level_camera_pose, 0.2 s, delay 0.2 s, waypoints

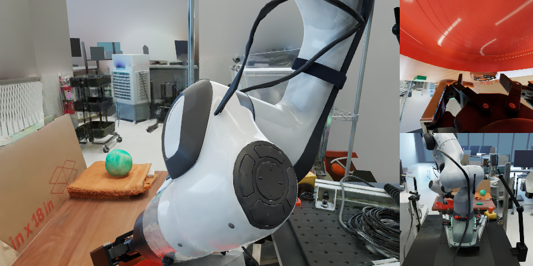R -115 324 443, -50 63 60, -76 1 -64, 82. Camera 348, 0 28 96, 100 0 0
R471581361450563560424501436082

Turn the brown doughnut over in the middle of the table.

R469583361451565558423499436083
